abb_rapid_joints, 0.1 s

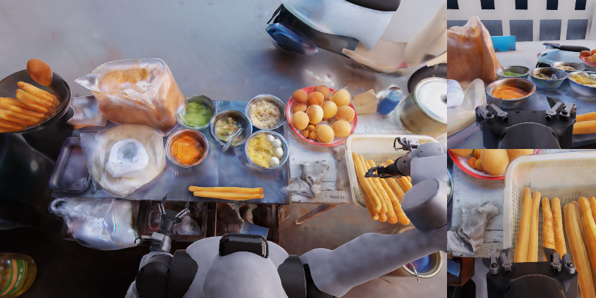R joints -84 -59 -6 87 120 -33 -45, 389 -566 269, 15 3 -99, 0 -100 -3, 65. L joints 131 -69 -42 -139 -19 -6 -2, 309 238 178, 96 -16 -24, -17 -99 0, 90. Camera 13 34 1264, 43 1 -90, 3 -100 0
T_ROB_R: MoveAbsJ [-84.1,-58.9,-5.6,87.2,120.4,-33.4,-44.6], vmax, fine, tool0;
T_ROB_R: g_MoveTo 65.1;
T_ROB_L: MoveAbsJ [130.5,-69.0,-42.3,-138.8,-19.4,-5.9,-1.6], vmax, fine, tool0;
T_ROB_L: g_MoveTo 89.8;

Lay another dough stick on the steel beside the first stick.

T_ROB_R: MoveAbsJ [-90.8,-61.3,-5.2,85.2,127.3,-36.1,-43.3], vmax, fine, tool0;
T_ROB_R: g_MoveTo 64.0;
